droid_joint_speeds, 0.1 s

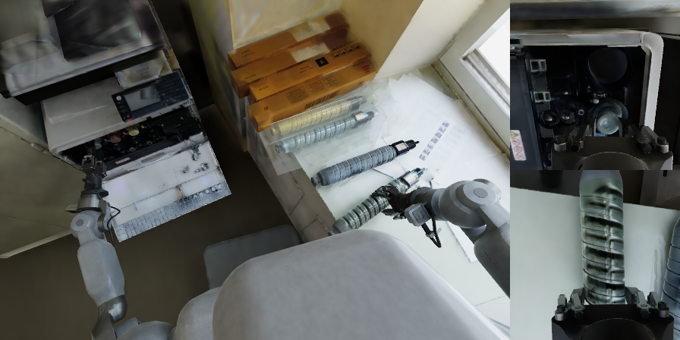R joints 3 -48 -49 136 3 17 -57, 195 -426 29, 25 8 -97, 92 30 26, 58. L joints 56 -57 -39 -78 -118 21 2, 646 449 15, 100 -10 0, 0 1 100, 33. Camera 113 3 839, 34 -9 -94, -26 -97 0

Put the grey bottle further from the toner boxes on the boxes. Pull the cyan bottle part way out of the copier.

[0.03, -0.06, 0.14, 0.00, 0.12, 0.11, -0.11, 0.81, 0.00, 0.00, 0.00, 0.00, 0.00, 0.00, 0.00, 1.00]
